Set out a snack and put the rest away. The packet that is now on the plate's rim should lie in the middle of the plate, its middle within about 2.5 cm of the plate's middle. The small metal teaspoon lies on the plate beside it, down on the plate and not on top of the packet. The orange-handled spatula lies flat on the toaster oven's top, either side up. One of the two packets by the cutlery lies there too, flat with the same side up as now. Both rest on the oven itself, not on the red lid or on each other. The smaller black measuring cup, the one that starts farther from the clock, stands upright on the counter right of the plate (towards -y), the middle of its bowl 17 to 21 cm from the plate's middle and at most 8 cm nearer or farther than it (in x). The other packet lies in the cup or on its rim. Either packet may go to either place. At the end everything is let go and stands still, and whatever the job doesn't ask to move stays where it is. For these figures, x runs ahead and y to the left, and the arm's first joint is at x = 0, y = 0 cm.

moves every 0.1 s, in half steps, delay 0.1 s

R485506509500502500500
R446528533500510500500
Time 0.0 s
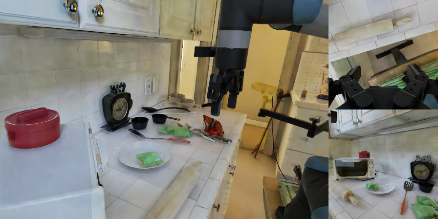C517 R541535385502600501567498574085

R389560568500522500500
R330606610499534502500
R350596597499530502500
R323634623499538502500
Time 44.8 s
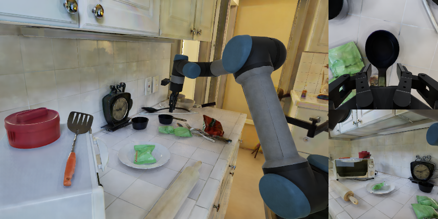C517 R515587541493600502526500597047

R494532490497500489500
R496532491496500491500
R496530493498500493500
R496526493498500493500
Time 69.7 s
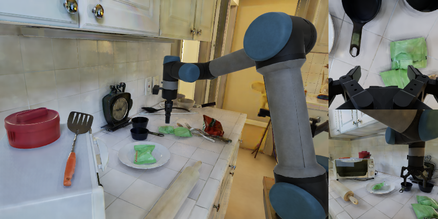C517 R513586500500600500500500600085

R626512562498462499500
R598510544500472500500
R565508528500482500500
R542506515500490500500
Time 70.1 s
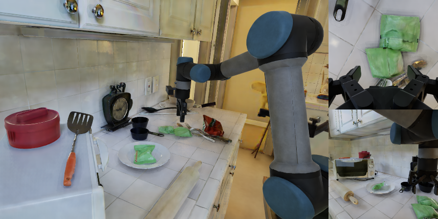C517 R527587507500600500485500599085

R523506506
R514506504
R508506500
R506506500
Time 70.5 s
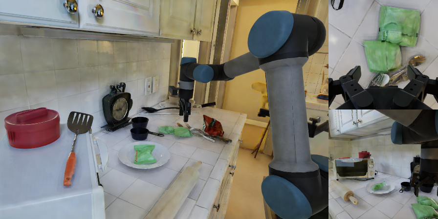C517 R529587508500600501483499599085

R504504499
R504504499
hold
hold
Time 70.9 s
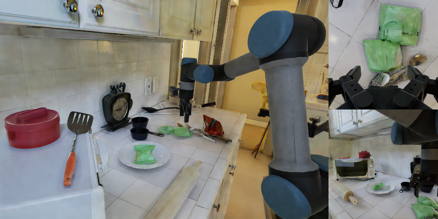C517 R530588508500600500483500599085

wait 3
R496510499500498500500
R494522498500494500500
R493534496500492500500
R493536496498492499500
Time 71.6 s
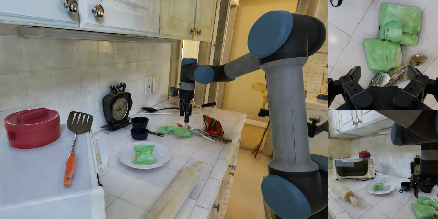C517 R530589508500600501482499598085

R493542494498492499500
R493544494498492499500
R493544494498494499500
R493544494498494499500
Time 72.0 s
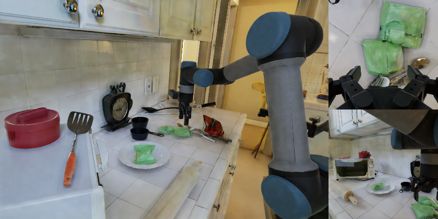C517 R529593508500600500479500598085

R493542494
R493540496
R495538497500496500500
R495534497
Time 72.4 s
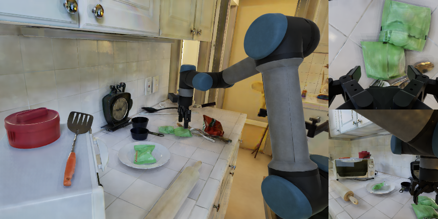C517 R529597507500600500478500597085

R495532495
R495530495498496499500
R495528495
R497526495
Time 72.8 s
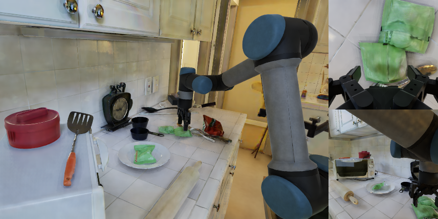C517 R529600507500600501477499597085

R497524497
R497522497
R497520497
R497520497
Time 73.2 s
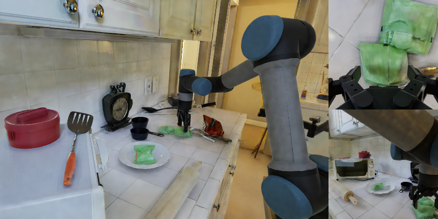C517 R528602507500600500476500597085

R497518497
R497518497
R497518495
R497516495
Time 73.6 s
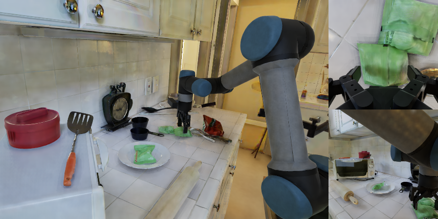C517 R528603507500600500476500597085

R497514495
R497514497
R497514497
R497516497
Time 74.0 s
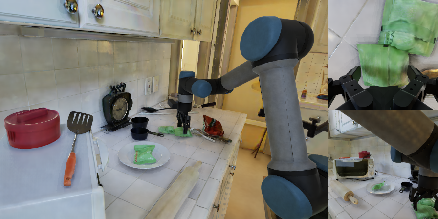C517 R528604507500600500476500597085

R497514497
R499514498
R499514498
R499510498
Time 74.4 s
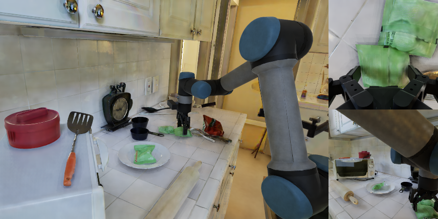C517 R528605507500600500476500597085

R499508498
R499506498
R499506498
R499504498
R499504498
hold
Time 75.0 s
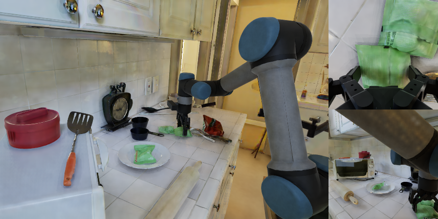C517 R528606507500600500476500597085

hold
hold
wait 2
R500498500500500500460
R500498500500500500460
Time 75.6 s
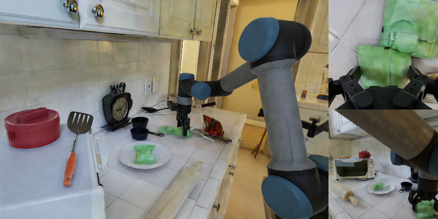C517 R528606507500600500476500597085

R500496500500500500460
R500496500
R500494500500500500460
R502492501500500500460
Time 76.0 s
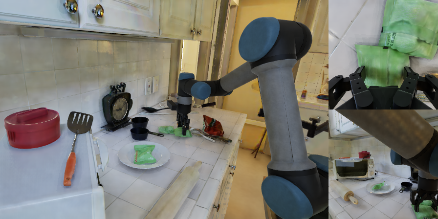C517 R528606507500600500476500597062

R502490501500500500460
R501492502500500500460
R501480502
R499468502
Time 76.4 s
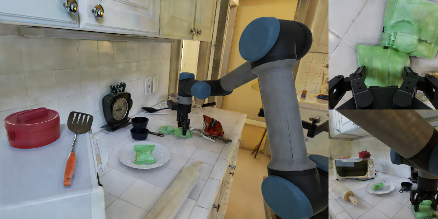C517 R528606506500600499476501597062

R499456504
R499454504
R498450506
R498446506
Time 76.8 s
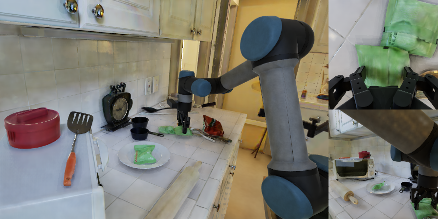C517 R528602506501600499476501597062

R498442506
R498440506
R498438506
R498446506
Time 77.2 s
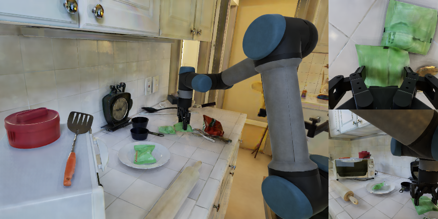C517 R528597506501600499476501597062

R498444506
R498444506
R499444504
R499454504
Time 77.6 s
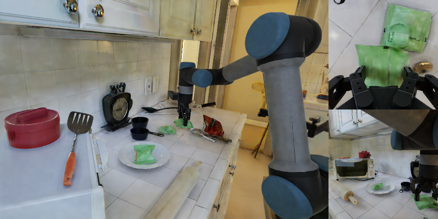C517 R528592506501600499476501597062

R499464504
R498474506
R498480506
R498486506
